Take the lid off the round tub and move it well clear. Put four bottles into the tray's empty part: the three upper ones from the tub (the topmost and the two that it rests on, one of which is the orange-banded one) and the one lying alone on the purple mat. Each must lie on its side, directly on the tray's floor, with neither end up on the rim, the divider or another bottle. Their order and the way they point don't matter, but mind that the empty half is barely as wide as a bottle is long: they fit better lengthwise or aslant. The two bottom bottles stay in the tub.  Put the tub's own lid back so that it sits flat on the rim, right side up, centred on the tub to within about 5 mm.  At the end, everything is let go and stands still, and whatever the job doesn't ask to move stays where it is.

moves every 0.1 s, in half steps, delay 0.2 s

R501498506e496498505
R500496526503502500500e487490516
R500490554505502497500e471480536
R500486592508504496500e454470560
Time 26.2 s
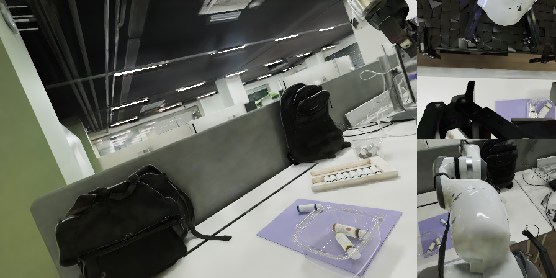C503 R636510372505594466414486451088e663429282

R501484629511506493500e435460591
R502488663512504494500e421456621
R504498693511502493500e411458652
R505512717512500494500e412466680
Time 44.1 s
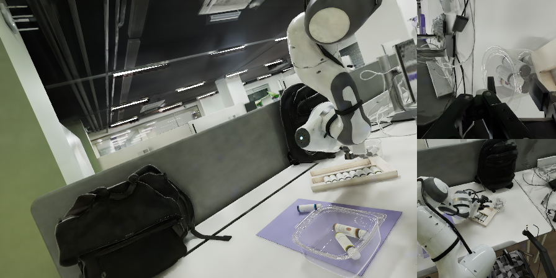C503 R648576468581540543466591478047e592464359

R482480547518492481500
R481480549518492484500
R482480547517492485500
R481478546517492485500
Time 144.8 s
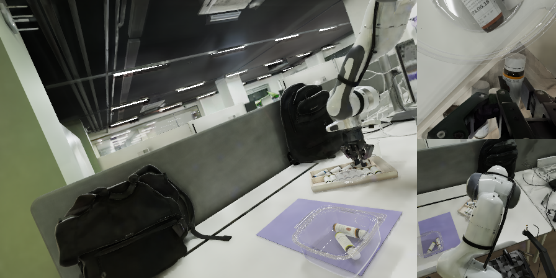C503 R640600469493600497531499405022e659461380

hold
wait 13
R500498497498500499514
R500498497498500499510
R500498497498500499510
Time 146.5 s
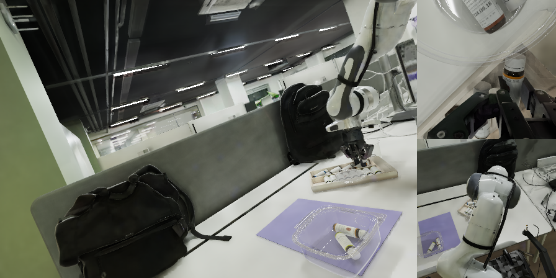C503 R641600469493600497531500405022e659461380

R500496497
R498478499
R498460499
R492440491499504494500
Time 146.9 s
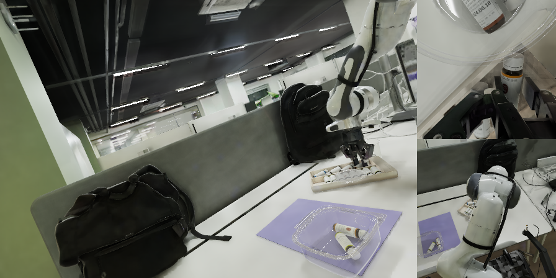C503 R641600469493600497532500405031e659460380

R483424479500508490500
R463414457502518478500
R445410438504528467500
R436424426507534462500
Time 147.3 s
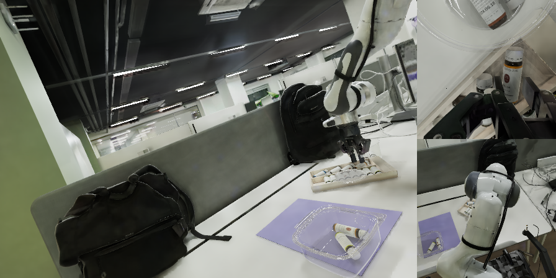C503 R639593470495600499530501405031e656456377

R436440420511538460500
R440458418516540461500
R443474421517542463500
R465484441514532473500
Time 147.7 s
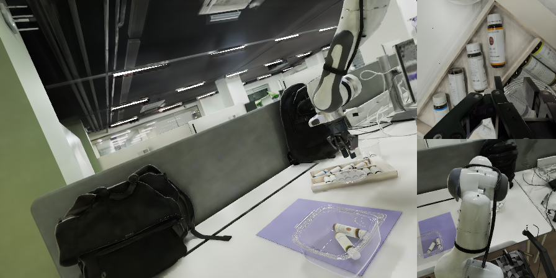C503 R628583462512599503517501401031e644446370

R464488446514530473500
R464488446515532471500
R476488460513528477500
R464490456514530476500
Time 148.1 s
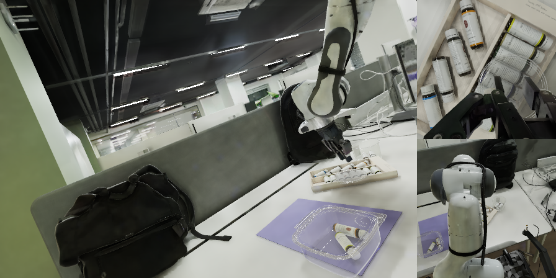C503 R619581453528596507503507400031e634442364

R462492454515532471500
R467496461528532474500
R470500471538530479500
R479504478547526486500
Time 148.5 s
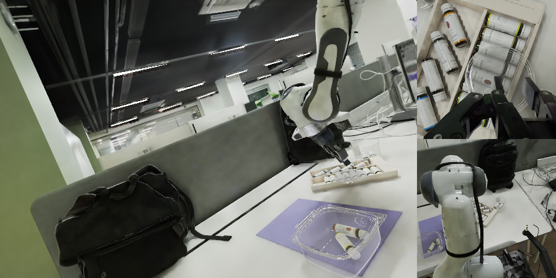C503 R613580446540591509490514401031e627441361

R489504481549524490500
R490506484551522494500
R488508486552522499500
R484508487552520499500
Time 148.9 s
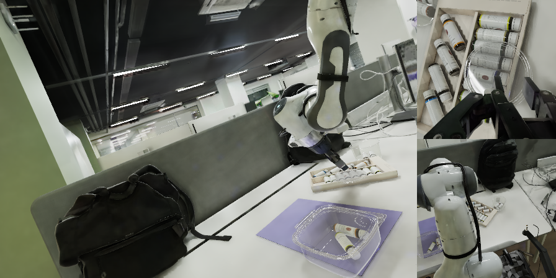C503 R609581443550584523481536409031e620441358

R484510487554520500500
R485512490552520499500
R486516492554520497500
R490518497553522494500
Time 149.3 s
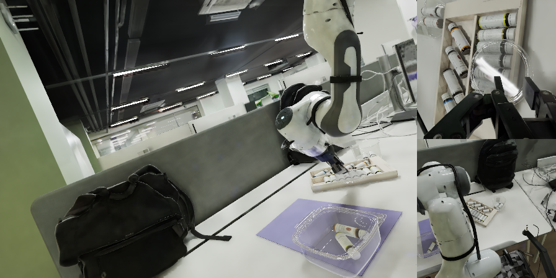C503 R607582440554575539474558423031e614441355

R492520501555520493500
R493524505548516495500
R494526511540508499500
R495526516533504501500
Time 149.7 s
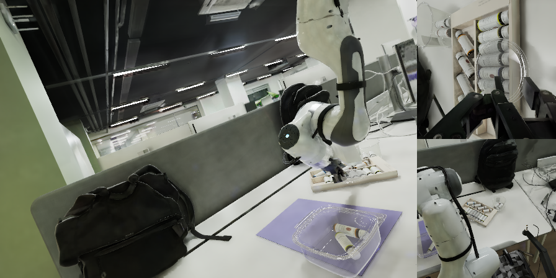C503 R605584438559563551469576442031e607444353

R498518522524502502500
R500516523522502502500
R500516523519500502500
R498516522517500501500
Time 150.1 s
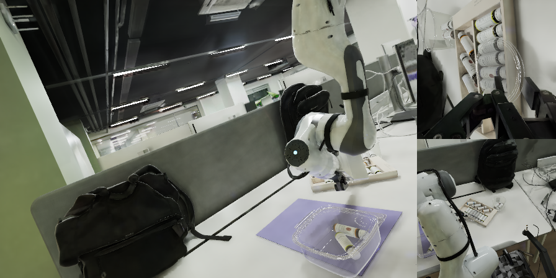C503 R605587437559556558467582454031e602447353

R496516517517500501500
R495516516516500500500
R495512516513500500500
R495508516510500498500
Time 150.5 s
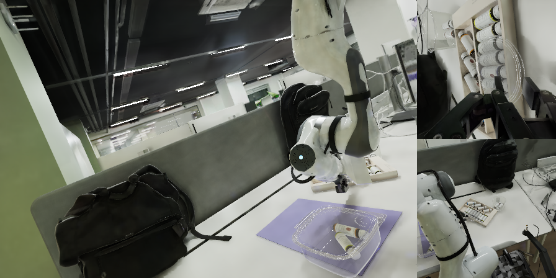C503 R605589438558554561465584459031e601449354

R496504517507500498500
R496504517507500498500
R496504517507500498500
R496504515507500498500
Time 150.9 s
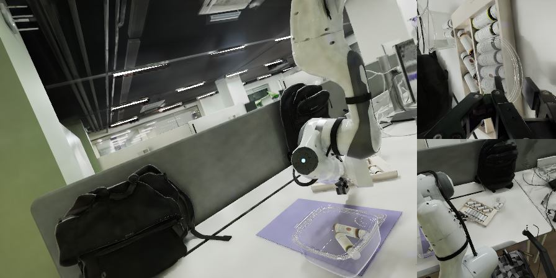C503 R605590438558553562465585461031e600450354

R495506509
R496504505
hold
hold
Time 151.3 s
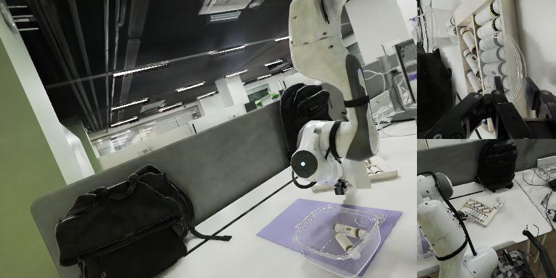C503 R605590440559550563466586463031e599451354

hold
R501496498
R503498497
R501498496
R501498496
R501498496
R501498496
R501498496
R501498496
R501498496
R501498496
R501498496
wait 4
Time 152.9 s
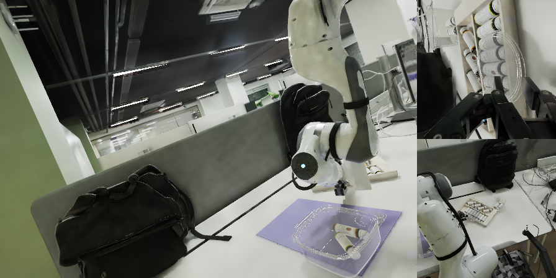C503 R605590440559550564466587464031e598452354

hold
hold
hold
hold
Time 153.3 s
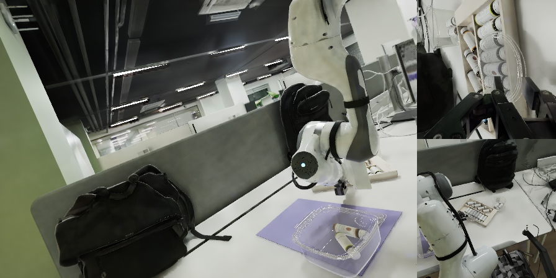C503 R605590440559550564466587463031e598451354

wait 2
R505510507498500499519
R510518510498500499519
R513524516498500499515
R518528519499500502506
R516526518
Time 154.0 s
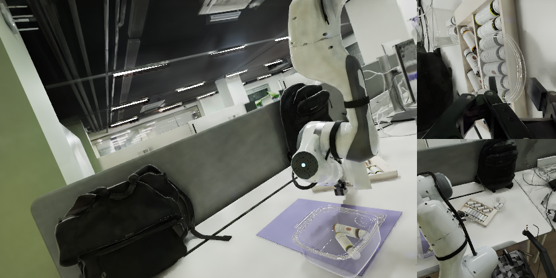C503 R605590440559550564466587463047e599451354

R515526520
R512524523
R509522520
R508520522
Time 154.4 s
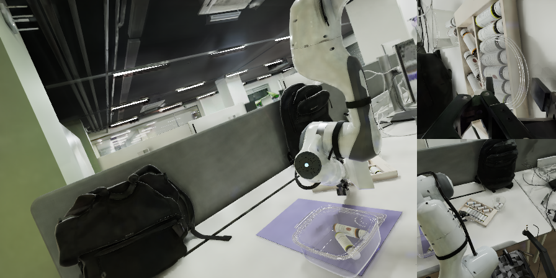C503 R607591441559550564466587463050e599452356

R507520523
R507520523
R508522525
R507522523
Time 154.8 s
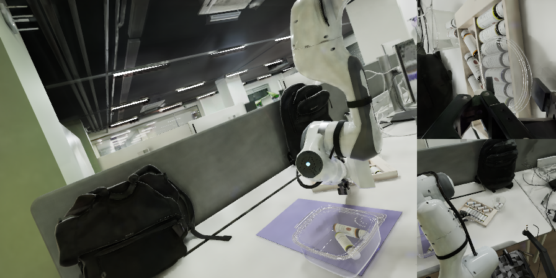C503 R609591442558550564466587463050e600452356

R505522522
R501520521
R499520520
R498520519
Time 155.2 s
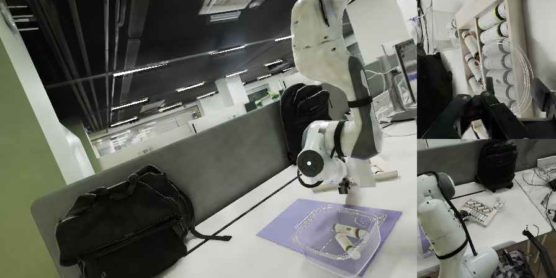C503 R610591443559550564466586463050e600452357

R499520517
R500518516
R500514510
R499508507
